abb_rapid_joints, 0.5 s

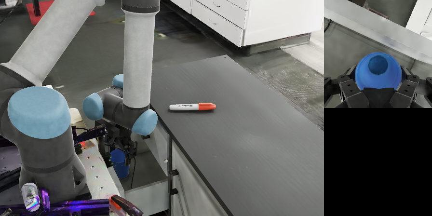R joints -150 -33 130 -178 -89 187, 254 306 102, -14 -5 -99, -39 92 1, 71. Camera -57 -726 1023, 35 76 -56, 91 -42 0
MoveAbsJ [-150.4,-33.2,129.8,-177.9,-88.8,186.8], vmax, fine, tool0;
g_MoveTo 70.9;

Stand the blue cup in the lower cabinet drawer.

MoveAbsJ [-150.6,-31.8,129.1,-178.7,-88.9,186.6], vmax, fine, tool0;
g_MoveTo 49.6;
